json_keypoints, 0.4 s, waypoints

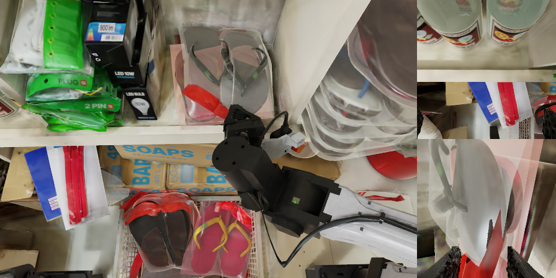R 319 -67 571, 93 10 -35, -35 -5 -94, 39. L 277 416 639, 47 -1 -88, -1 -100 1, 94. Camera 58 -2 1060, 40 -2 -92, -2 -100 1
{"right": {"points": [207.7, -78.9, 613.3, 329.7, -65.8, 598.6, 309.2, -68.6, 543.5]}, "left": {"points": [220.4, 417.8, 745.2, 276.2, 359.5, 639.7, 277.5, 473.5, 639.0]}}

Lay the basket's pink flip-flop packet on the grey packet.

{"right": {"points": [147.2, -97.0, 624.0, 265.4, -63.4, 610.1, 246.3, -72.7, 554.1]}, "left": {"points": [220.3, 417.8, 745.3, 276.2, 359.5, 639.8, 277.4, 473.4, 639.0]}}
